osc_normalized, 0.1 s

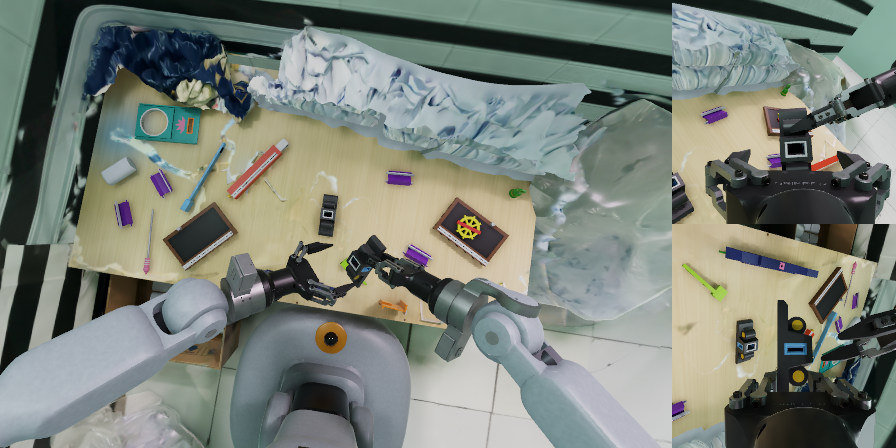R 465 -50 269, 29 69 -66, -14 71 69, 35. L 439 -2 280, 34 -78 -53, -65 -60 46, 101. Camera 473 15 987, 6 2 -100, 15 -99 -1

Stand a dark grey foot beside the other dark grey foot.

[0.000, 0.000, 0.000, 0.000, 0.000, 0.000, 1.00, -0.007, -0.009, -0.015, -0.009, 0.033, 0.017, -0.98]
